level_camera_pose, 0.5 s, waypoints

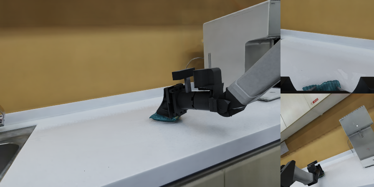R 66 183 600, -69 6 72, 72 -3 69, 41. Camera 211, -2 18 98, 99 10 0
R516546400431506572572497569041

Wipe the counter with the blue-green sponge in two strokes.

R530556384432515571572500569041
